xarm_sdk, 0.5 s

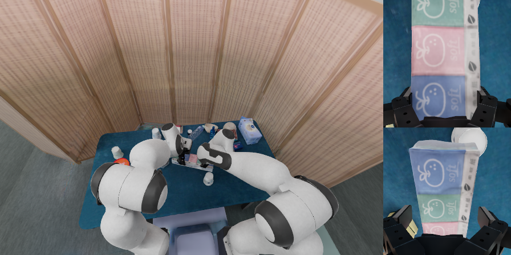R 415 -54 203, 8 30 -95, -97 24 0, 85. L 444 56 163, -8 -30 -95, -97 24 1, 66. Camera -81 59 1148, 63 -4 -78, -3 -100 3
right.set_servo_cartesian([415.3, -53.8, 203.3, -179.8, 17.8, -103.8])
right.set_gripper_position(849)
left.set_servo_cartesian([443.7, 56.3, 162.7, 179.6, -18.0, -103.8])
left.set_gripper_position(656)

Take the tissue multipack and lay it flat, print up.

right.set_servo_cartesian([416.4, -49.8, 182.5, -179.8, 17.9, -103.6])
left.set_servo_cartesian([442.8, 56.5, 163.6, 179.7, -18.0, -103.8])
left.set_gripper_position(259)
